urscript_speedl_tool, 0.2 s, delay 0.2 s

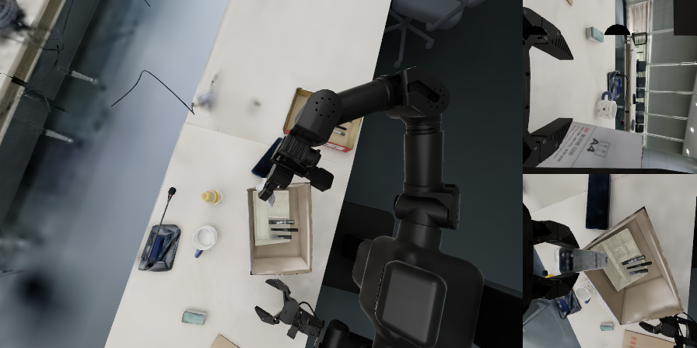R 18 738 42, -29 92 -25, -38 -35 -85, 51. L -12 973 -381, -88 29 37, 38 -2 92, 108. Camera 1056, 1 99 12, 100 -1 0

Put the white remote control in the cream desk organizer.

speedl(in_tool([0.034, 0.085, 0.138, 0.32, -0.32, -0.83]), a=5) # right
rq_move(229) # right
speedl(in_tool([0.000, 0.000, 0.000, 0.00, 0.00, 0.00]), a=5) # left
rq_move(0) # left
